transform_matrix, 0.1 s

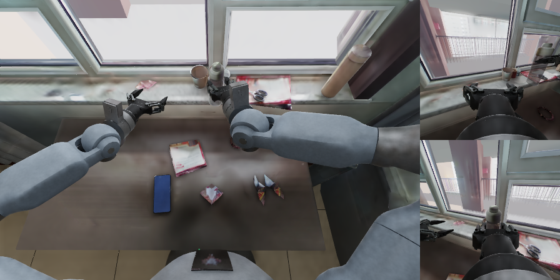R 652 -18 343, 88 27 -39, 29 -96 0, 48. L 645 213 276, 87 -32 -38, -34 -94 0, 103. Camera 150 0 906, 43 1 -91, 0 -100 -1
right matrix: 0.368 0.295 0.882 0.652 0.118 -0.956 0.271 -0.018 0.922 0.004 -0.386 0.343; gripper: 0.048
left matrix: 0.358 -0.343 0.868 0.645 -0.131 -0.939 -0.317 0.213 0.924 0.000 -0.382 0.276; gripper: 0.103

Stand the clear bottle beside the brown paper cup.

right matrix: 0.364 0.302 0.881 0.660 0.120 -0.953 0.277 0.007 0.924 0.005 -0.383 0.343; gripper: 0.005
left matrix: 0.357 -0.346 0.868 0.643 -0.132 -0.938 -0.319 0.221 0.925 0.000 -0.380 0.278
